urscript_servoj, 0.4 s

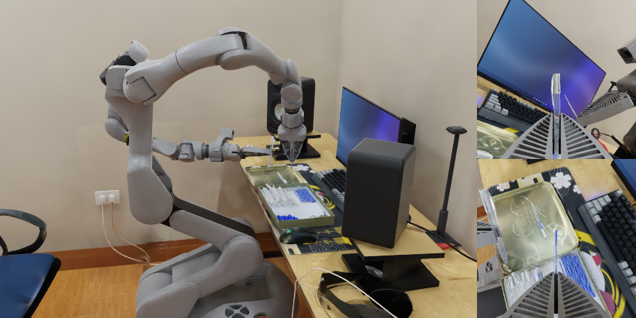R joints 38 -25 -134 -92 95 -35 26, 556 1 164, 13 39 -91, 95 -31 1, 1. L joints 121 31 19 -124 -47 -18 4, 480 100 157, 95 -31 4, -28 -77 57, 7. Camera 108 -1759 819, 13 93 -34, 99 -13 0
servoj([0.6630, -0.4347, -2.3416, -1.6052, 1.6532, -0.6029, 0.4529]) # right
rq_move(253) # right
servoj([2.1039, 0.5402, 0.3252, -2.1716, -0.8198, -0.3145, 0.0628]) # left
rq_move(240) # left

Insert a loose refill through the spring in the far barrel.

servoj([0.7605, -0.6988, -2.2724, -1.9419, 1.7682, -0.4373, 0.2469]) # right
rq_move(255) # right
rq_move(253) # left
